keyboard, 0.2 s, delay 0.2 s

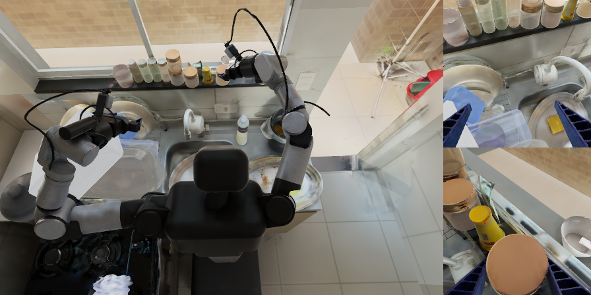R -11 769 824, -67 53 52, 62 0 79, 64. L -373 697 516, 18 57 80, 97 2 -23, 103. Camera 1296, -2 88 48, 100 2 0

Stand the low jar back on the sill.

R> w1 z16
